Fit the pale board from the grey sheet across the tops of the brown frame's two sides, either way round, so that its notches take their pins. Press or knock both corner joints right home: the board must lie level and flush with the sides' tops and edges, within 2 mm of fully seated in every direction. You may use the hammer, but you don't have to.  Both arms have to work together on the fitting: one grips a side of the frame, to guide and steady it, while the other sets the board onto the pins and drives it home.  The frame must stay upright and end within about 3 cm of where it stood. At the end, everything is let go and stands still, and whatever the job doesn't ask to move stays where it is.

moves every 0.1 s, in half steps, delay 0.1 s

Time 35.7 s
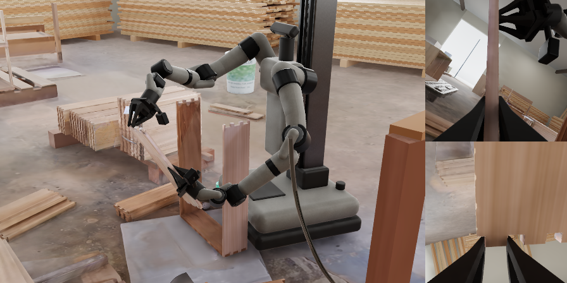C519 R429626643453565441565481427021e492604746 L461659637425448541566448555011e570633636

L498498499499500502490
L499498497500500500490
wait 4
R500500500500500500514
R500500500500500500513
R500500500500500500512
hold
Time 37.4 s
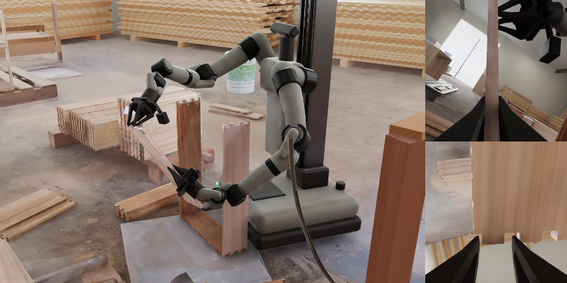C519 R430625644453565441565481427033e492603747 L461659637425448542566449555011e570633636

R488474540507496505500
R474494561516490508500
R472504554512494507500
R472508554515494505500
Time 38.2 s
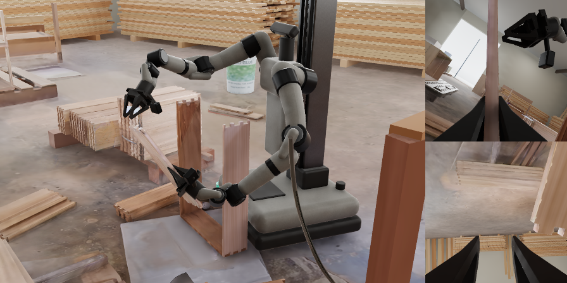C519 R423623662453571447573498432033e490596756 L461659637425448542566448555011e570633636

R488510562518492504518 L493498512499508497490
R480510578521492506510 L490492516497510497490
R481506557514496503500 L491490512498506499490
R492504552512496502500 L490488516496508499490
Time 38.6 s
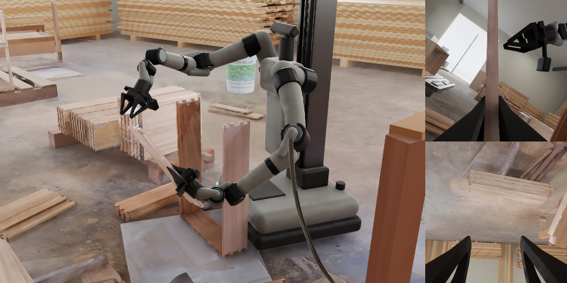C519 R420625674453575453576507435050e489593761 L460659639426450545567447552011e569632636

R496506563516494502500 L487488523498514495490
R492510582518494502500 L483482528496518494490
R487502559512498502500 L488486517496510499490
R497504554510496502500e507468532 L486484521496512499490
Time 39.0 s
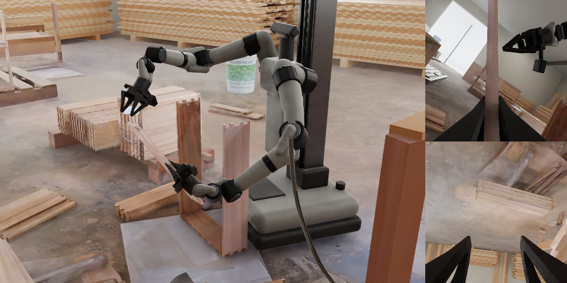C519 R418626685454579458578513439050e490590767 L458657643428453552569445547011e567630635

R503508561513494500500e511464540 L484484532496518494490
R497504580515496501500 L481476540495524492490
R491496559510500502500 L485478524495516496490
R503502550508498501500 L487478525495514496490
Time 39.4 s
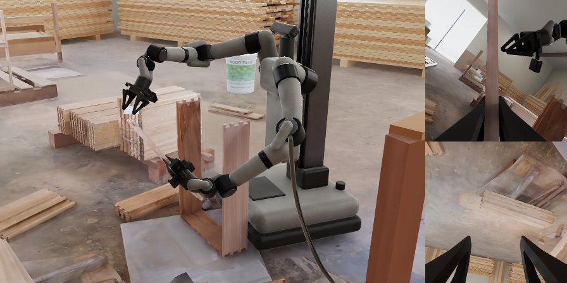C519 R418628697455582464580519443050e491585775 L456655648433458561572442539011e564627635

R512510560509496499500 L488484532496518492490
R509512580513496498500e520470550 L486478539495522492490
R499506561509500499500e516470531 L487480525495514496490
R504500553506500502500 L489476526495514496490
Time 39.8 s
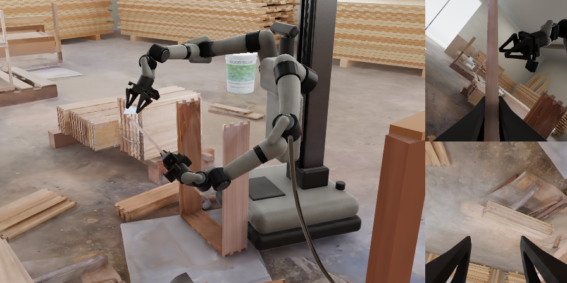C519 R420630709457585469582522446050e494582782 L453652654438463569573439532011e561623634

R511500557504498501500 L490478533496518492490
R519514577510500497500 L489474541495522490490
R509510557507502498500 L492478529498516495490
R515508548 L493476525497514497490
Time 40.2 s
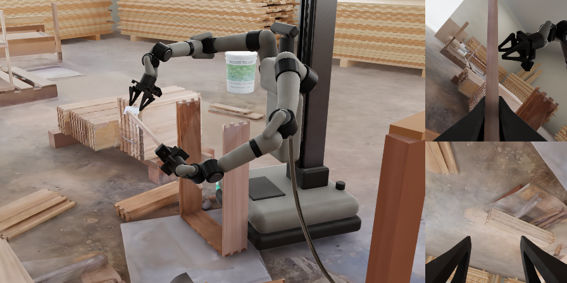C519 R422631721456586473581525448050e497578790 L452649661444468577572435525011e558619635

R523510555503498497500 L495476532496518492490
R527516573506500496500e534476546 L493470542495522492490
R514512554e525478530 L494472530497516497490
R520504545 L496472528498514495490
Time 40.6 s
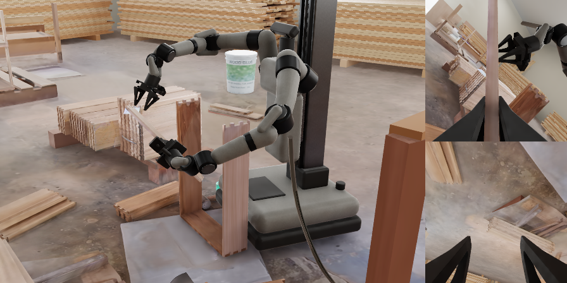C519 R425634732457587476582526449050e502576798 L451645667452473583570431518011e554615635

R528504546498500499500 L501476532495518490490
R537516569501504496500 L498468540493522489490
R521514554503504497500 L496472528497514497490
R525512543501502498500 L498470529498514495490
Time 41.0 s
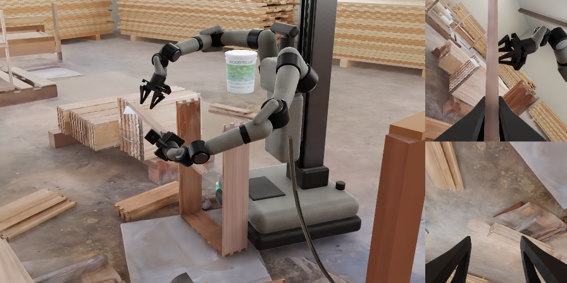C519 R430635742457587477581526448050e508573805 L451640673460478589567427512011e551611636

R534516546499502497500 L504474536497518490490
R542520566499506497500 L503464544495522490490
R527512550499506497500 L500468530498514495490
R530514541497506497500 L502472529498512493490
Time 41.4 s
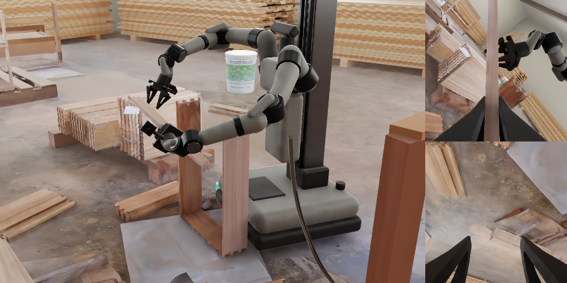C519 R436638752457588478580526447050e515570812 L451636679469482593563422506011e548607637

R541520540494504498500 L507474534498516489490
R552528557497508497500 L508464543496520488490
R530516547498508499500 L504468531498514495490
R535516534494506500500 L505470527496512492490
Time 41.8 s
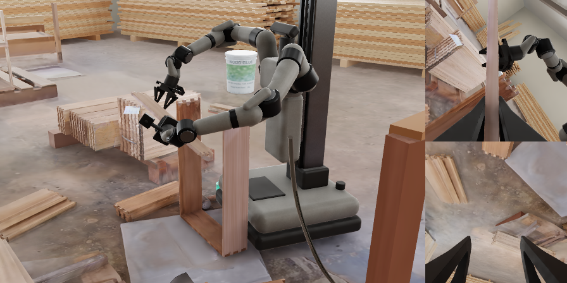C519 R443641760457588478579524443050e523568817 L453631686477487596556417502011e544602639

R545522535492508499500 L512474532496516488490
R560534552493512495500 L512464543495518485490
R535522538496510499500 L507468532498514493490
R537522526494508500500 L509470529496512492490
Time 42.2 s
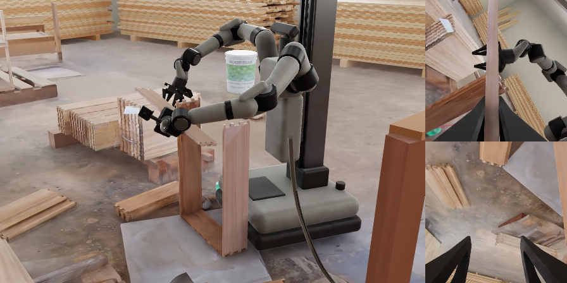C519 R451645768456587477576522439050e532566821 L455626692486491599549413499011e542598641

R549530524489510500500 L515474529497514486490
R565542537489512496500 L518466538495516483490
R540526531492510497500 L511472529498512493490
R539524516491510501500 L516476527497510490490
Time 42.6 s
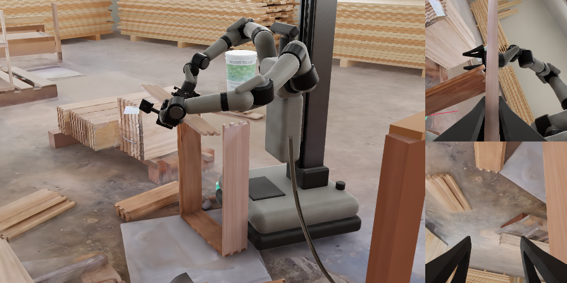C519 R460651773455585474572517433050e541565824 L458621698494495600540408498011e539594644

R549532511489512502500 L524478528497512486490
R570550519488514498500 L528470534495516483490
R540530519494510500500 L518474528499512491490
R535528502493508502500 L523480525498512489490
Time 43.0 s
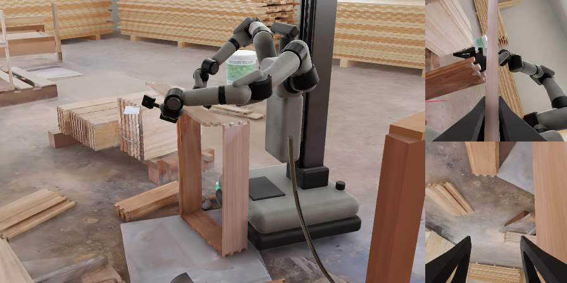C519 R469658776453583471567512426050e548564825 L462618703501498600531405498011e538590646

R543536492488510504500 L533486520495512483490
R565554490485514501500 L542480524496514482490
R540534500492510499500 L527482518499510491490
R531528484491508501500 L531496509498510489490
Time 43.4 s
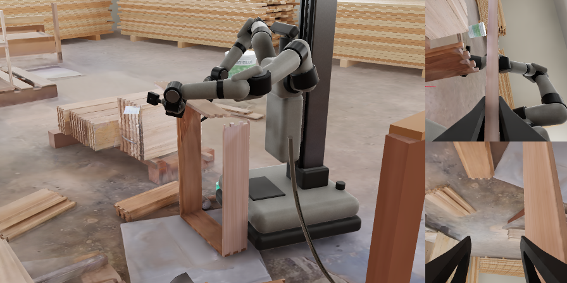C519 R478665775449580468561508421050e552564825 L468615707509500600520402498011e537587647

R533534467488510504500 L545508506495512483490
R550548461487510500500 L552508508496512482490
R536534471492506499500 L533502502498508489490
R520520467493504502500 L529506498499506491490
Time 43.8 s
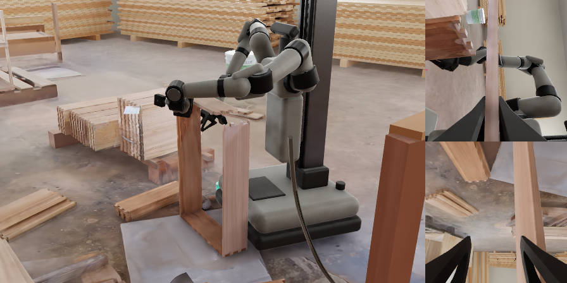C519 R484672771445577467555504417050e550566825 L476617709516501599509400500011e539586646

R517518466493504502500 L529514498501506492490
R522520463494502500500 L529514498501504492490
R517516470496502501500 L525514496500502494490e510492497
R513512475496502501500 L520512497500502494490e507490498
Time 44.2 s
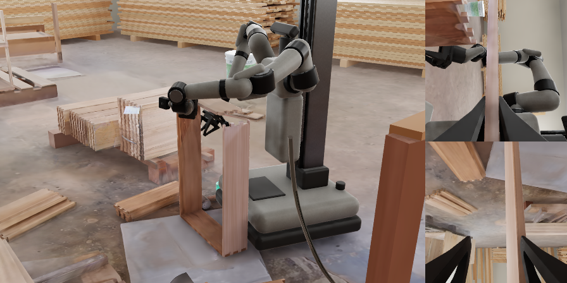C519 R487675765442574466552502415050e546568825 L481620709520501598504400500011e540586645

R512510479 L514502497
R511508483496502499500 L511496500503502499490
R511508483 L511502498501502498490
R512510483496502499500 L513506498501504496490
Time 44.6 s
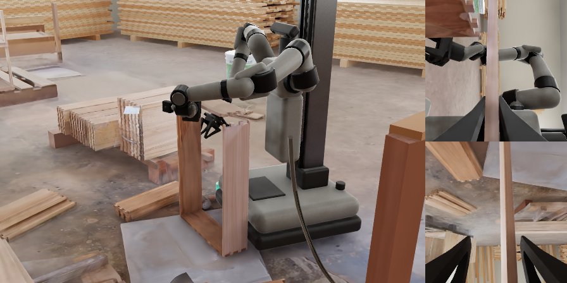C519 R488677763442573466551501414050e543570825 L484621709521501598502400501011e541585645

R513510481496502499500 L513508498
R510506489 L511506500
R506502494 L504500499
R504500495
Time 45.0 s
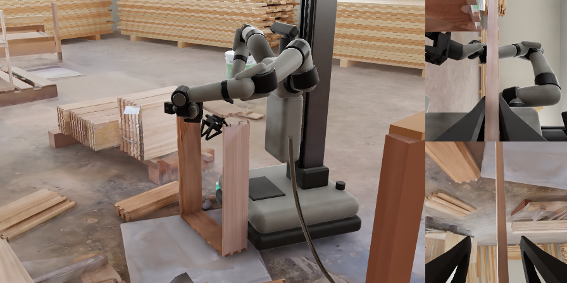C519 R489678761441573465550499414050e541571825 L486622709523501597500400501011e542585644

R504500495
R504500495
R503502497
hold
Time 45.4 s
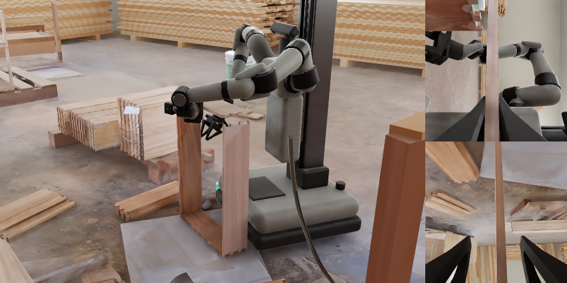C519 R489678760441573465550499414050e541572825 L486623709523501597500400501011e542585644

hold
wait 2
R489514490 L500506500
R479528482 L502512501
R481524487 L502512501
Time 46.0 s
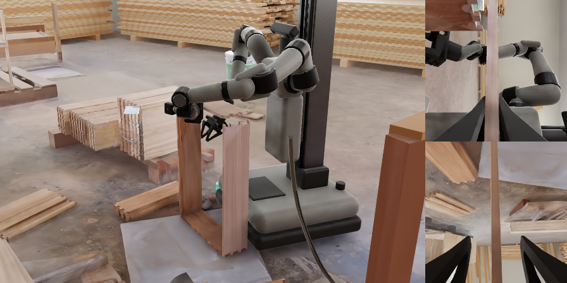C519 R489679758442573464551498414050e539573825 L486623709522500597500400500011e542585644

R481522495502502501500 L502512501499500497490
R479522494 L502512501
R477522494 L502514501
R483516494 L500512500
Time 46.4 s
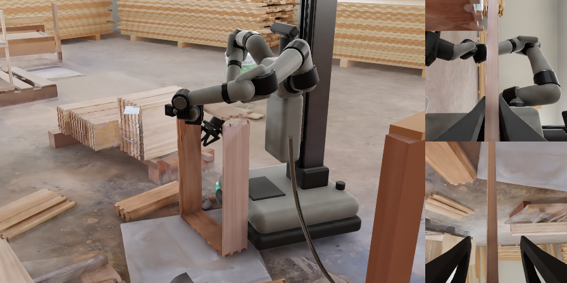C519 R486684755442573465551499414050e532578824 L486624709522499597500400500011e542586644

R487510502 L500510500
R487508502502502501480 L500508500
R483510500504502501480 L500510500500498500490
R483512500502502501490 L500510500
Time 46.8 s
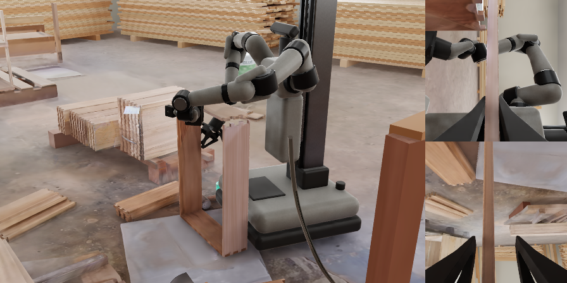C519 R485686754442573465551499414034e529580823 L486625709522499598500400499011e542587644

R489508502 L500510500
R494504506e492496493 L501506498
R492500505502502501471e494494494 L501506498
R488496504501500503471 L500506500
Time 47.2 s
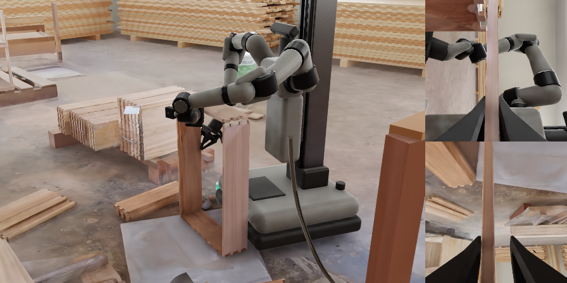C519 R485688754442574466550499414022e527581822 L486626709522498598499400498011e542588644

R487496502501500503485 L501506498
R489496500499500502490 L500504500
R494496500499500502490
R494496498499500502490
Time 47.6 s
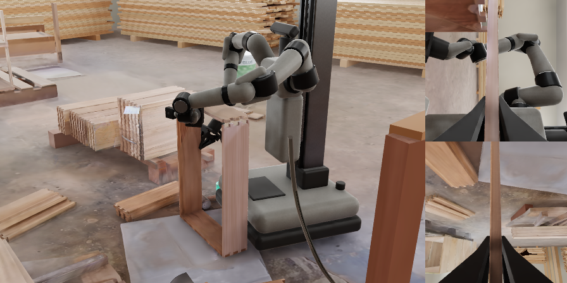C519 R484688755442574467550500413011e527581822 L486626709522499598499400499011e542588644

R493498502
R492502504497500501490
R494502504
R494502504498502499490
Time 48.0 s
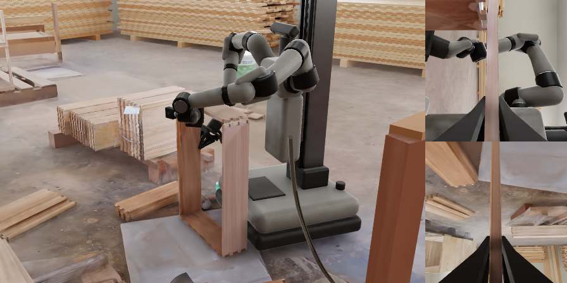C519 R483688755441574466550500414011e527581822 L486626709522499598499400499011e542588644

R496500505
R497500503
hold
hold
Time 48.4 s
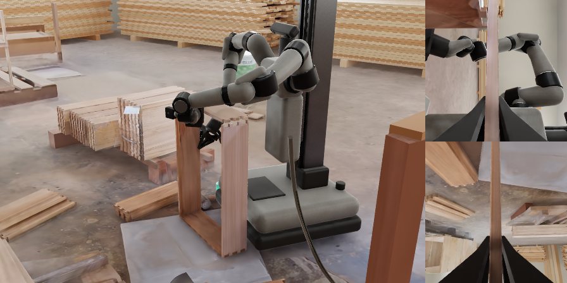C519 R483688755442573466550499413011e527581822 L486626709522499598499400499011e542588644

hold
R499504502 L495502496
R499506504 L493504491498500499490
R499506504 L494504494
R499504504 L496498499
R501504503
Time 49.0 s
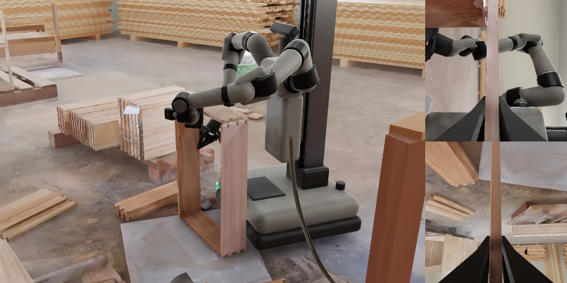C519 R482688755441573465550499413011e527581822 L486627708522501598499400501011e541588644

R501506503
R501506503
R501504503
R503504503
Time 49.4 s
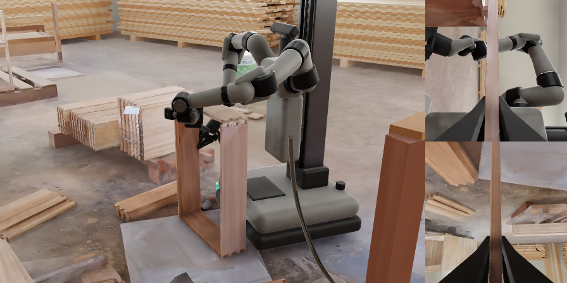C519 R482688755441573465550499413011e527581822 L486627708522500598499400500011e541588644

R503504503
R503504503
R503504503
R503504503
R503502503 L496500501
R503502503 L492500499
R503502503 L494504500
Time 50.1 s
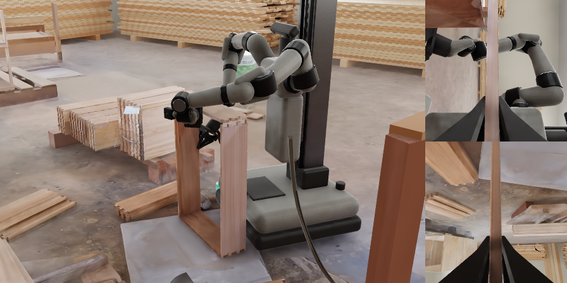C519 R482688755441573465550499413011e527581822 L485627708522500598499400500011e541588644

R503502503 L497506501
R503502503 L500508500
L500508500
L500508500
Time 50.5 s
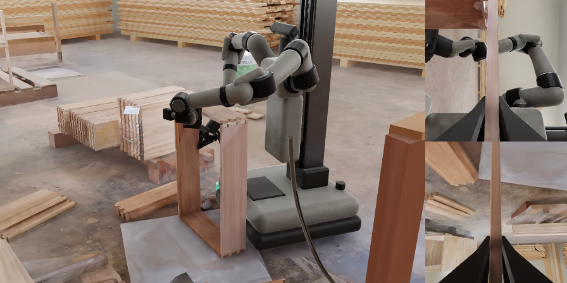C519 R482688755441573465550499413011e527581822 L484628708522500598499400500011e540589645

L500510500
R503502497 L501506498
R505502493 L501504498
R507502492504500501490 L503502497
